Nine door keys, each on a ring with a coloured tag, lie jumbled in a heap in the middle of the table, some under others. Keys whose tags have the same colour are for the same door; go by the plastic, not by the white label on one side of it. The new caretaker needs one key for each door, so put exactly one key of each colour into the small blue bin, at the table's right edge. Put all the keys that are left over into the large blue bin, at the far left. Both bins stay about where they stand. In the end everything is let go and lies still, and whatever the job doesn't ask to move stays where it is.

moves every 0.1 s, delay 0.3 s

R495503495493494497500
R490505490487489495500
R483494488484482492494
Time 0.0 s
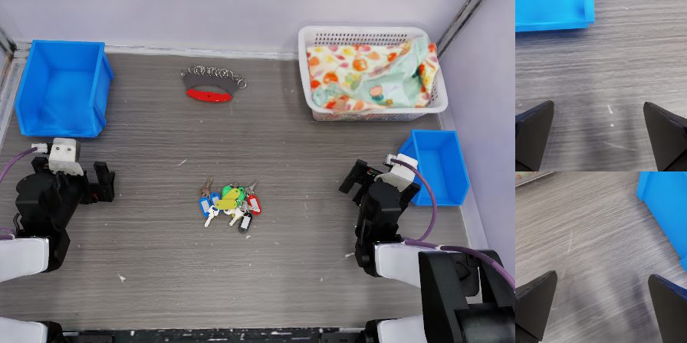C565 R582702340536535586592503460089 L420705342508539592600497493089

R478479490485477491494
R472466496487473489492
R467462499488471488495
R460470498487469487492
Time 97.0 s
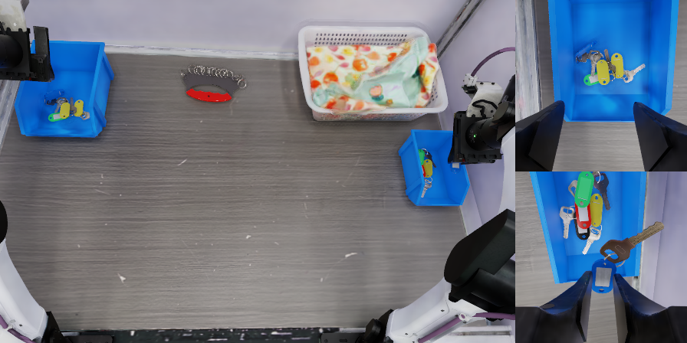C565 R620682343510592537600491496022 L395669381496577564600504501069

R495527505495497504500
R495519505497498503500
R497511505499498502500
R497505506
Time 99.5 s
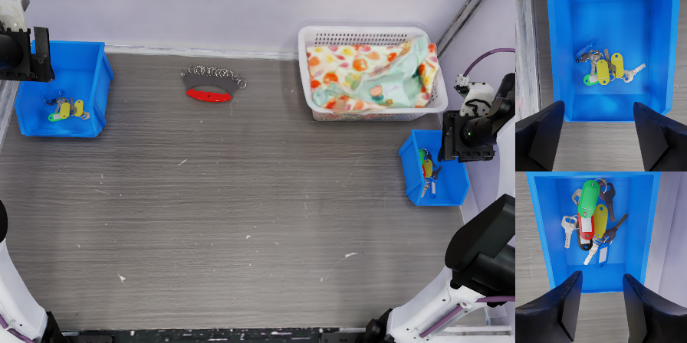C565 R619682345507592539600492500048 L395670381496577564600504501069

R503497487
R503501492
R502500493
R502499493
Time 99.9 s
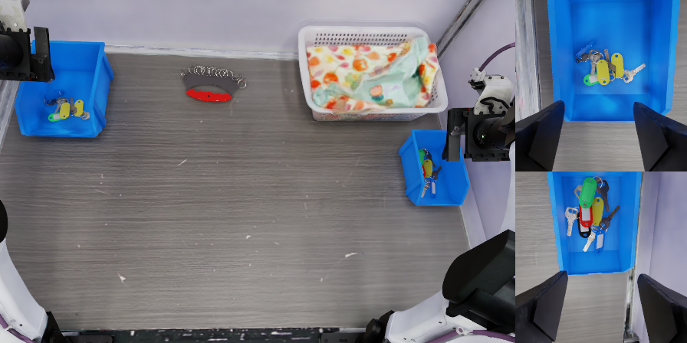C565 R618671341511588547599488500069 L395670381496577564600504501069

R502499493
R502498494
R502495497
R502494500
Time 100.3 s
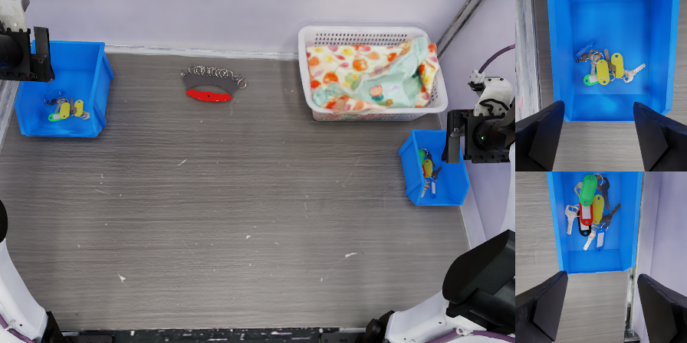C565 R618673340510588546599489499069 L395670381496577564600504501069

R501496501
hold
hold
hold
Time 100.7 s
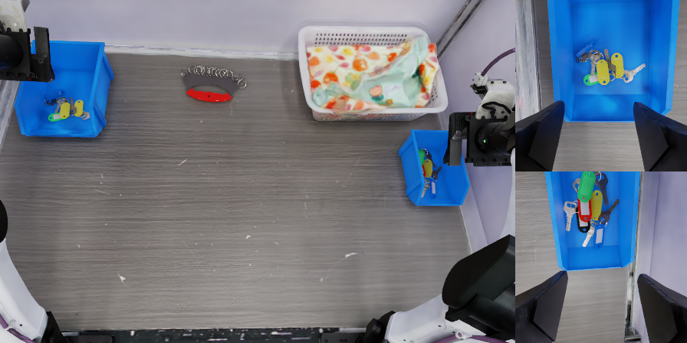C565 R618671339511587547599488498069 L395670381496577564600504501069

hold
hold
hold
hold
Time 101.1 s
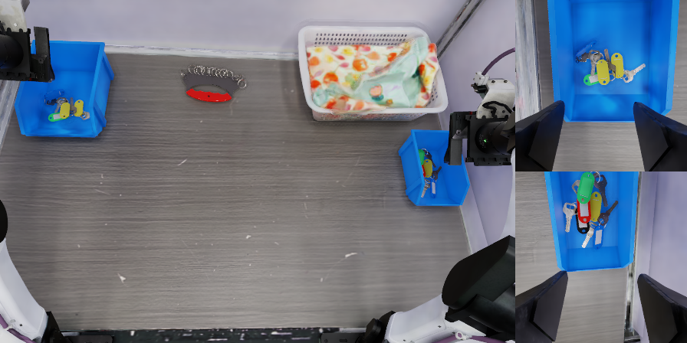C565 R618671339512587547599488498069 L395670381496577564600504501069

hold
hold
hold
hold
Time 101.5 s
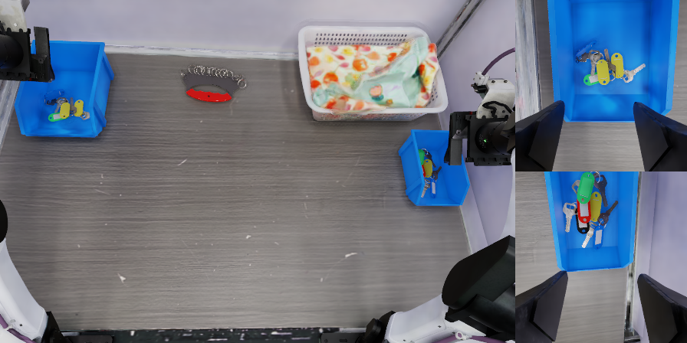C565 R618671339512587547599488498069 L395670381496577564600504501069

hold
hold
hold
hold
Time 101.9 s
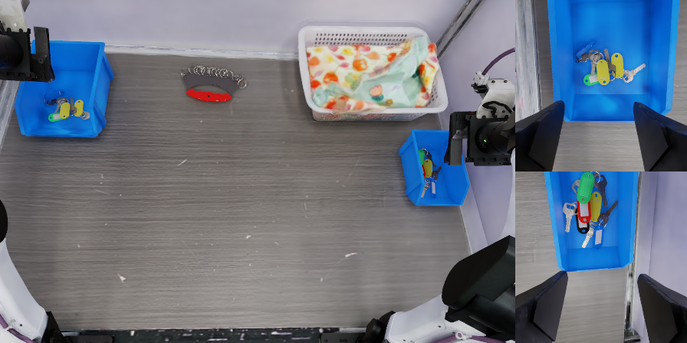C565 R618671339512587547599488498069 L395670381496577564600504501069

done
